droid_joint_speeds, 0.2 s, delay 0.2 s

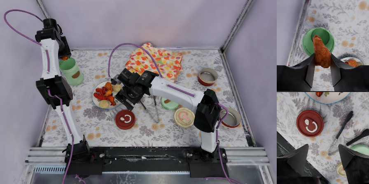R joints 57 111 101 -55 0 1, 236 64 162, 24 36 -90, 84 -55 1, 76. L joints 15 128 138 -68 -3 -6, 494 442 223, 51 20 -84, 36 -93 0, 32. Camera -176 19 937, 52 2 -86, 0 -100 -2

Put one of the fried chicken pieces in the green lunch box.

[0.00, 0.00, 0.02, -0.01, 0.00, 0.00, 0.13, 0.00, 0.00, 0.00, 0.00, 0.00, 0.00, 1.00]
